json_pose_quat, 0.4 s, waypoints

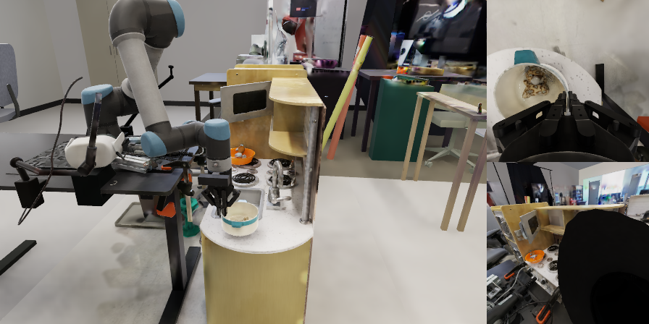R 537 -269 68, 3 -1 -100, -100 7 -3, 5. Camera 719 -1146 601, -12 92 -37, 99 13 0
{"arm": {"position": [0.537, -0.269, 0.068], "rotation": [0.008, -0.683, 0.731, -0.012], "gripper": 0.005}}

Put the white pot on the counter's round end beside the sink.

{"arm": {"position": [0.539, -0.283, 0.054], "rotation": [0.009, -0.676, 0.737, -0.011], "gripper": 0.027}}
